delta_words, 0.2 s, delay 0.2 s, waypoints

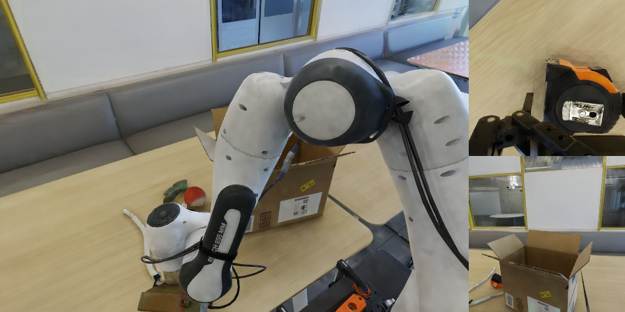R -126 777 398, 5 100 -5, -99 6 11, 84. Camera 790, 0 58 82, 100 0 0

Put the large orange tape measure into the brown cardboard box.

R left 2 up 1 tipleft 1
